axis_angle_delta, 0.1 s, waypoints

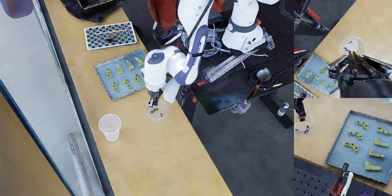R 517 158 78, -2 -1 -100, 68 74 -2, 11. Camera 849 869 1241, -22 -54 -82, -93 38 0

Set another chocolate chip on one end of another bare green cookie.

position: -0.3 -0.1 -0.4; rotation: 0.19 -0.54 -0.82 1.7; gripper: 1.2
